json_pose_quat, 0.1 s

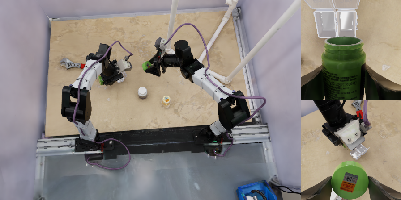R 327 4 215, 22 93 -29, 92 -29 -26, 49. L 333 210 61, 7 -25 -97, -95 -32 2, 49. Camera -123 19 1215, 27 -1 -96, -6 -100 -1
{"right": {"position": [0.327, 0.004, 0.215], "rotation": [0.431, -0.690, -0.410, -0.413], "gripper": 0.049}, "left": {"position": [0.333, 0.210, 0.061], "rotation": [0.082, 0.807, -0.576, 0.100], "gripper": 0.049}}

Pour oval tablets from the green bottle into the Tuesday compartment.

{"right": {"gripper": 0.005}, "left": {"position": [0.325, 0.209, 0.057], "rotation": [0.052, 0.816, -0.572, 0.063], "gripper": 0.007}}
